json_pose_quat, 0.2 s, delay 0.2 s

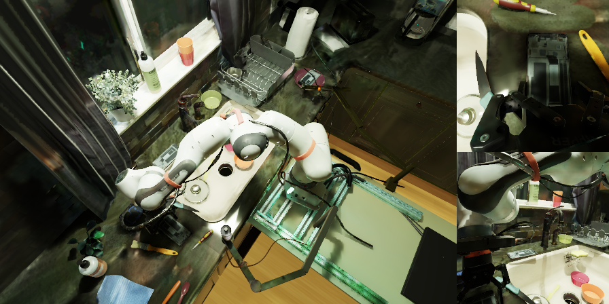R 560 -344 7, -1 50 -87, 100 1 -1, 88. Camera 652 64 1182, -41 -32 -85, -62 79 0
{"arm": {"position": [0.560, -0.344, 0.007], "rotation": [0.185, -0.681, -0.685, -0.179], "gripper": 0.088}}

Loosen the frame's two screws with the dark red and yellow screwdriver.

{"arm": {"position": [0.561, -0.343, 0.007], "rotation": [0.188, -0.677, -0.688, -0.181]}}
